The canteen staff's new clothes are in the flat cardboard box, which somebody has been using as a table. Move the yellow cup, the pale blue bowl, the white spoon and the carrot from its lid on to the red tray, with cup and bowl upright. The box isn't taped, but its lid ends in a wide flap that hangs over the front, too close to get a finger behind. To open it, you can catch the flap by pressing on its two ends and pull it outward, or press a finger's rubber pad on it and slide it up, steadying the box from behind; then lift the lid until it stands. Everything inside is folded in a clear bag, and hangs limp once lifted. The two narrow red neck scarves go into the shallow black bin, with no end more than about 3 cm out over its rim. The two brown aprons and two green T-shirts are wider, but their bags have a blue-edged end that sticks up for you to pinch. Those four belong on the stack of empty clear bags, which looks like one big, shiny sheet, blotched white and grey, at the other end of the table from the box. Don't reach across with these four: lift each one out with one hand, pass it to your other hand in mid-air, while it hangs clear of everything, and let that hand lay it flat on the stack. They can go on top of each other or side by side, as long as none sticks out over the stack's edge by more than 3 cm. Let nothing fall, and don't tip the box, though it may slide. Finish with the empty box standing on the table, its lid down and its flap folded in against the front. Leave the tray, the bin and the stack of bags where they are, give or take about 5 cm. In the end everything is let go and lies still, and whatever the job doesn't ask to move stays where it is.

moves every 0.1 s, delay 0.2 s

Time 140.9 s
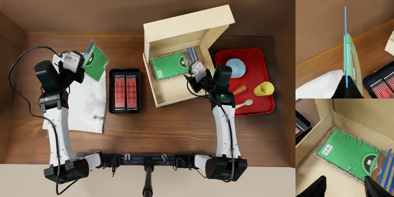C579 R550703320453563561575492566043 L430680328530548582590513459001

R528534525489522503500 L459539516492470492499
R529531527490522503500 L459538516492470492499
R523520519493517502500 L467528510494477495499
R522514520495516501500 L476518504496483497499
R521507522497515501500 L483508501498489499499
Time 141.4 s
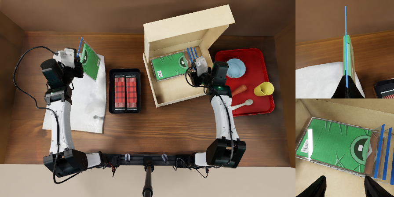C579 R558718328463571561588505548043 L419693336512553584599501485001

R522508523497515501500 L486504501499491500499
R519506517498512500500 L487504500499493501499
R517504515499511500500 L488504500499493501499
R516501516500510500500 L490504500499494501499
R516502516499509500500 L493504500499496501499
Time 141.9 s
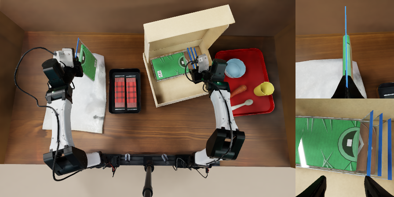C579 R562725333469574560593509536043 L417695336506554584600499493001

R516502515499509500500 L496503500
R516501514499509500500 L498503500
R515500513500508499500
R515500513500508499500
R514501513500508499500
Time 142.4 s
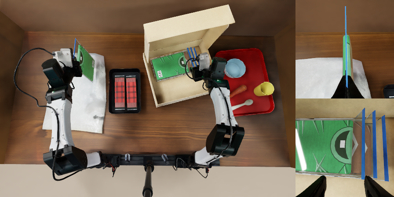C579 R564727336472575560595511530043 L414696336502555583600500498001

R513499512500507499500
R512497510501506499500
R511495508501505499500
R511494508501504499500
R511494508501504499500
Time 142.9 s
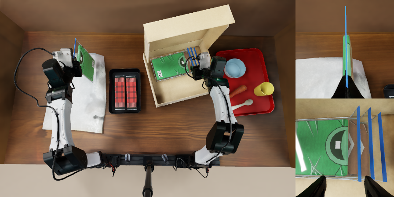C579 R565729337474576560596512526043 L414696336502555583600500498001

R510495507501504499500
R508498504500503499500
R505500502
R502500501
hold
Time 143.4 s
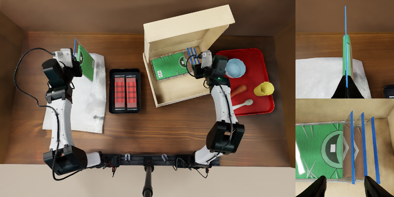C579 R567728339476575562597511523043 L414696336502555583600500498001

hold
hold
R499506502 L491509500500501498499
R497512504 L480517500500501496499
R496517505 L473526499499501494499
R495520504 L474529499499502493499
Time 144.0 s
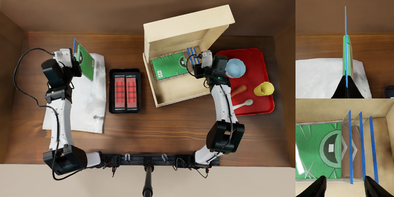C579 R568728339477575562597511523043 L412697337502554584600499498001

R493521502500498500500 L478527499500503493499
R491524501 L480530499499504493499
R490526499497498500500 L482535499498504492499
R490527498496498500500 L483539499497505491499
R490525499497498500500 L485540499497505491499
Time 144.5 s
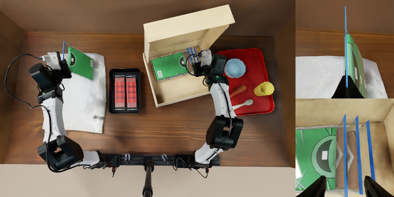C579 R569733344478573564597510522043 L397705337502552585600493502001

R489521501 L484537499498505491499
R487518502 L483532499499505492499
R487517502 L482530500500505492499
R487515504 L481527501501504493499
R488513506 L481523504502504494499
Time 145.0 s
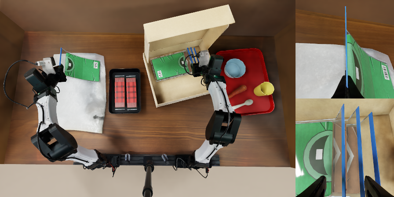C579 R568740345478575562597510522043 L387721336509555583598481502001

R489511508 L479518505503504495499
R489508509 L478516507504504495499
R489507509 L477516507504504495499
R488507509 L477517506504504495499
R489505507 L485508506504503497499
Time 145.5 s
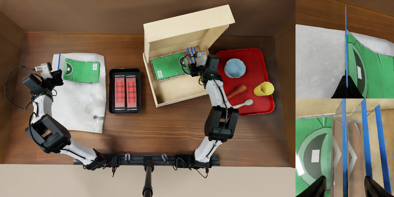C579 R567745347477576561597511522043 L378735335514556582596472502001

R490503504 L486507506504503498499
R492500503 L486505507504503498499
R493499503 L485507507504503498499
R492499503 L489504505503502499499
R492499502 L490502505502502499499
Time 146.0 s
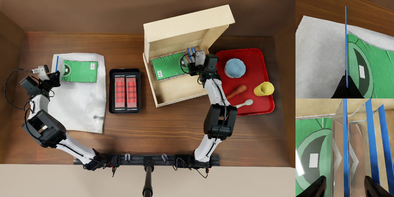C579 R566747349477576561597511522043 L371744336519553582594465501001

R493500501 L491500506503502500499
R495500500 L490502505502502499499
L491504503
L491503503
L493503503501502499499
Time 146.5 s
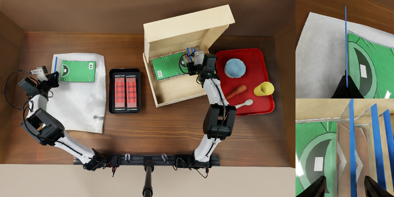C579 R564747349477575562597510523043 L367748336520552583593463500001

L493503503
L494503503
L495501502
L497499502
L497498502
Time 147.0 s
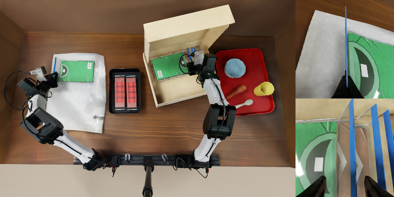C579 R564747349477575562597510524043 L365750337521551583592462500001

L498498502
L498498502
L498498502
L498498502
L499499501
hold
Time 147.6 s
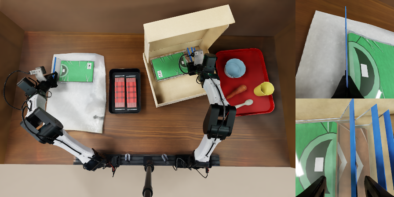C579 R564747349477575562597510524043 L364750337522551583592462499001

hold
hold
R500501499500500500460 L500500500500500499540
R500501499500500500460 L500500500500500499540
R500501499499500500481 L501500500500500499528
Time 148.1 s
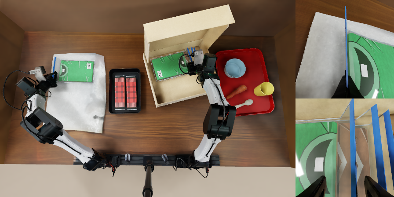C579 R564747349477575562597510524043 L364750337522551583593462498001

R504503498 L502502500500500499506
R504503498 L502502500
R504503498 L502503500
R503503498 L501503500
R502503498 L501502500
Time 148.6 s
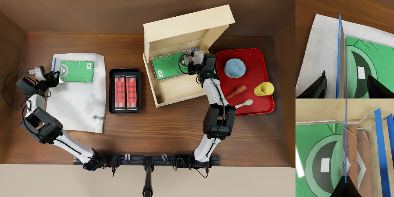C579 R563746350475574563596511525001 L364749337523550583592462498045

R499490495500499499499 L497489496
R496478491500497499499 L493475492
R493467488501496499500 L488460490
R491458489504494499499 L483444492504500505500
R489449492507493499499 L492434492507504509500
R486441494509491499499 L503428492509507512500
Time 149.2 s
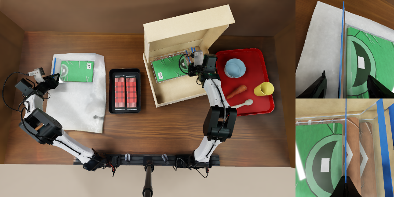C579 R563745346476578558596512524001 L363750334526554580589455502045

R484434495511490499499 L516431492511511514500
R483431497513490500499 L525439490512513514500
R484428499514490500499 L534452486510514512500
R484425499514490501500 L540462484508515511500
R485424498515489501500 L541465484508515511500
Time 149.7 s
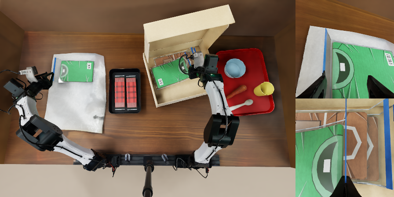C579 R561737339475581553595511528001 L364733330527550582592462493045

R485424497515489502500 L542463485509516512500
R486425495515489502500 L544461486509516512500
R487425494515489502500 L545461487509517512500
R488425493515489502499 L545463486509516512500
R489425492515489502499 L544464486510516512500
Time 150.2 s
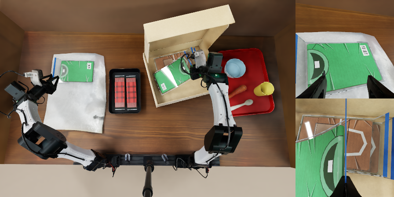C579 R558721334472581552593510536001 L378723323537548580592471474045

R490425491515489502500 L544465485510516512500
R490425490516489502499 L544466485510516512500
R490424490516490502500 L544466484510516512500
R491424489516490502500 L545467484510516511500
R491425489516490502500 L545468484510516511500
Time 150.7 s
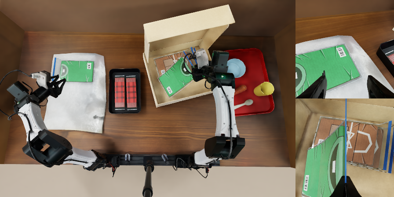C579 R556707328467580550589509544001 L393713317547546576588482456045

R492426487516490502500 L544469483510516511500
R490428485517489502500 L544469483510516511500
R488429483517488502500 L544470483510516511500
R482432481518485502500 L544470482510516511500
R477435478520483503500 L543470482510516511500
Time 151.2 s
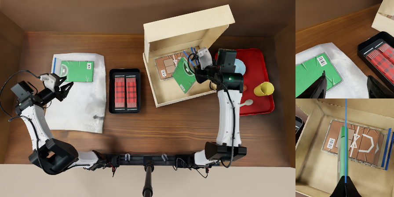C579 R554692322465580549586507551001 L407703311556545569580493440045

R469443476521480503500 L542469483511515511500
R464449473521478503500 L541467484512515511500
R457458471520476503500 L541466483512515511500
R455468471518476503499 L540466483512515511500
R456474473517476502500 L539464483512515512500
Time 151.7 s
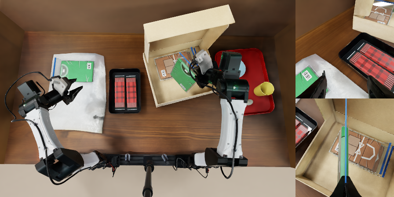C579 R549680315458575551576498565001 L422696305564546561568503427045

R457475473517476502500 L539464483512515512500
R458474472518476503500 L539465483513515512500
R458473471518476504500 L538467483512514512500
R458473470518476504499 L537469482511514512500
R458474470517476504500 L536470481510513512500
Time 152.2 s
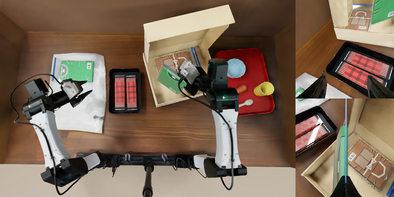C579 R534679308448571548557488581001 L437686299572546552552515416045

R459475470517476504500 L536470480511513512500
R459475470517477504500 L536471480510513512500
R460475469517477504500 L536471479510513511500
R461475468516477504500 L535472480510512511500
R462475469516476504500 L534473479510512511500
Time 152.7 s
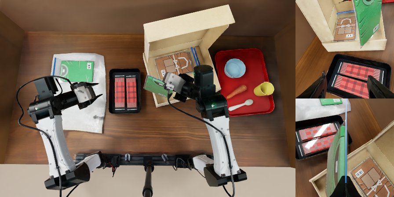C579 R520678300439567541535476591001 L452676293576549542534526409045

R462475469516476505500 L534473478509512511500
R462475469516476505500 L533473478509512511500
R462476468516477505500 L533474478509511510500
R473476475513482506500 L532475479509511510500
R485477482510488507500 L531477479507511510500
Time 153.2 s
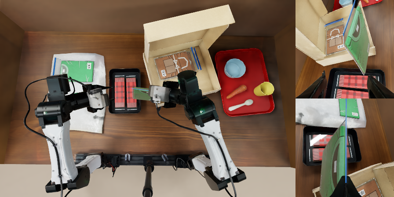C579 R506678291431565532510465593001 L467666287578553532514536408045

R493477488508493507500 L526490489505506507500
R495477489507494507500 L521506500502502505500
R495477489507494508500 L518517506499498504500
R495476489507494508500 L518521503497497503500
R496480489505495506500 L516519501497497503500
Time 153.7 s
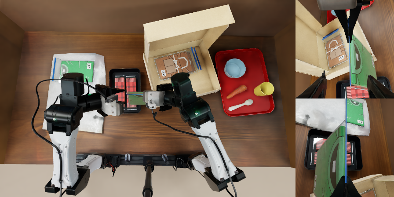C579 R501677289429564529502461592001 L480660283579556527498546411045

R497487492503496504500 L513514497498497502500
R497494497501498503500 L510510496500497502500
R497498500 L505505494500497502500
L504504494500497502500
L504503495
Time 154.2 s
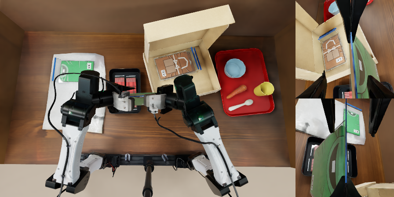C579 R500671286424558529500455590001 L487668286578558526498543410045

L505504495
L505504494
L505504494
L505504495
L502502494
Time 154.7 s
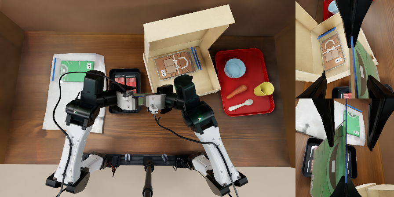C579 R500672286424558529500456590001 L490670287577558526499543410045

L500500493
L499499493
L499498493
L499498493
L498497494
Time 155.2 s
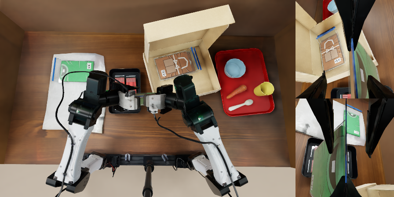C579 R500672286424558529500456590001 L491671288577559526499542409045

L499498496
hold
hold
hold
hold
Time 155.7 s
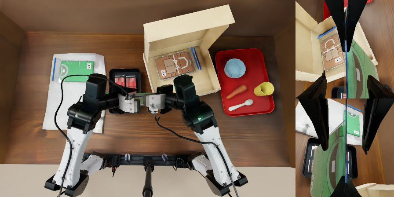C579 R500672286424558529501456590001 L490670286576559528499544410045

hold
L500500500500500500460
L500500500500500500460
L500500500500501500478
hold
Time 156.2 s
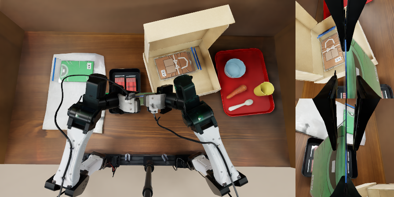C579 R500672286424558529501456590001 L490671286576559528499544410011

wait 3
R500499500500500500536
R500499500500500500536
R500500499500500499520
hold
hold
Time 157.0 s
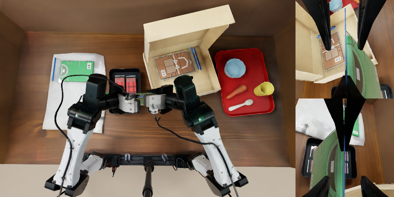C579 R500671286424558530501455589035 L490671286576559528499544410001

R501502501
R513493498 L486499501
R524485494 L472498500
R533482500501503501500 L463496506501496497499
R538484507502506503500 L464492511504495495499
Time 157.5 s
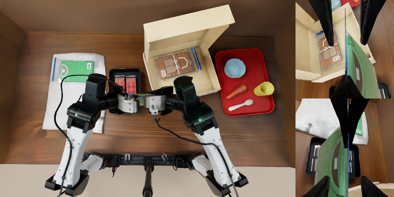C579 R501672284425560527500459591035 L488672285575561527499541409001

R537496513500509504500 L468491516503490493499
R534506517499511504500 L471494520500486492499
R532516518496512504500 L472497523498482491499
R532523520493514503500 L472500523495479490499
R532525521491515504500 L471501523493478489499
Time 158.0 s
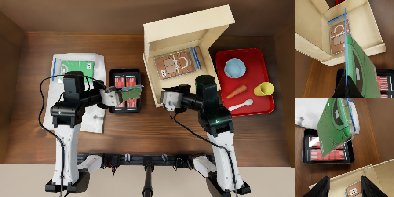C579 R517669288428558537513459590035 L472671294572557539514543411001

R532524521491516504500 L469500523493477489499
R532524521491516504500 L468501524493475489499
R531525521492516504500 L467503525492474490499
R531528523491517504512 L465505526491474490499
R531531523490517504512 L463506528492473490499
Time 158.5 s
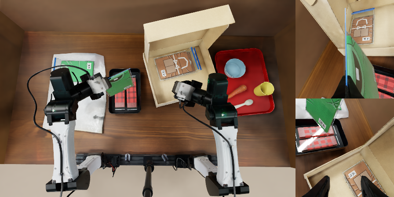C579 R530677297434559547533466588035 L460671305565550557543537418001

R530534525489518504506 L462509530491473490499
R530539527488519504500 L462512529491472490499
R529544528487519504500 L461513529491472490499
R529545528487519504500 L461514528492471490499
R529545528487520503500 L461519527492471490499
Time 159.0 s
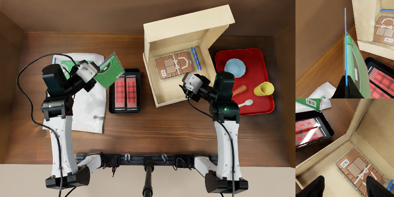C579 R540685306442558557552473581047 L448672317551549571569526433001

R529545528487520503500 L461523525493470490499
R529546527487520503500 L461528522492470490499
R529547527487520504500 L460531521492469490499
R529547526487520504500 L460533520493469490499
R530547525487521504500 L460534519494469491499
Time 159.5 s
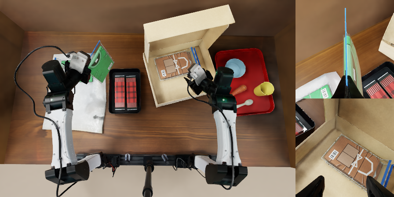C579 R549697317452562563569483570047 L437679327532550581589514456001

R530548525487521503500 L460534517494469491499
R531548525487521503500 L460533517494469491499
R531548525487521503500 L469523511496476494499
R532544526489521503500 L478513504498484497499
R525529519493516502500 L485503500500489499499
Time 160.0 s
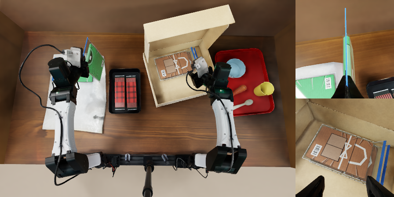C579 R557711327464567565584493554047 L426691336511554583599502485001

R524522519495515502500 L488499501501492500499
R523518521496514501500 L489499500501494500499
R524520522496514501500 L490498500501495501499
R520518516496511501500 L492499500501496501499
R519515514497510500500 L494500500501497501499
